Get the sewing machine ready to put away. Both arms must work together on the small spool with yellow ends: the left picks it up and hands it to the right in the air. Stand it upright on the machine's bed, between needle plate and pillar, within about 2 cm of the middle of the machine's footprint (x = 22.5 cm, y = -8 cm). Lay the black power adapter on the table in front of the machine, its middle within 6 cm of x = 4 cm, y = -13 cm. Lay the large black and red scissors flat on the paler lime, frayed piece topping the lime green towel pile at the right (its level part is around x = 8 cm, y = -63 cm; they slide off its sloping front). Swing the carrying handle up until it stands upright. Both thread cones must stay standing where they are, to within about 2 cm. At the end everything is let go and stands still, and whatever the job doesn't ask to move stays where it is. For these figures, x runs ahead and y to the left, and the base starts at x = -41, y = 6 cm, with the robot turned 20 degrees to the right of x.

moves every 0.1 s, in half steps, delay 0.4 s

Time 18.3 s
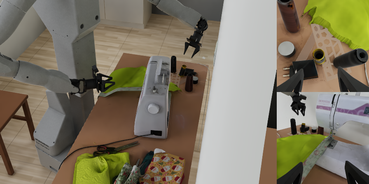C539 R462787635595505531532490406061e322726592 L577798717457570443412484546051e504715768 E500560

R487512513510500500500 L498502497
R490510514508500502500 Le507486510
R493506512 Le507486510
R497502509 L505494504
R497502507 L508492502
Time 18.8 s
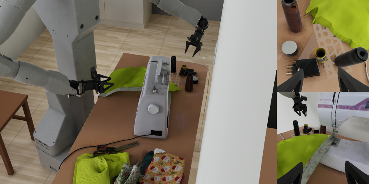C539 R460789635595502532532497405061e322726593 L578798717457570443412484546051e505714769 E500560

R499500506 L497502499
R499500506 L493506500
R497500507 L496504498
R499500506
hold
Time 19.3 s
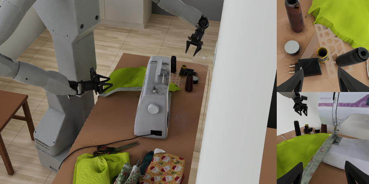C539 R459790636595503532532499405061e322726593 L579797717458571443412485545051e506713770 E500560

hold
hold
L492518488
L483536478
L475554466
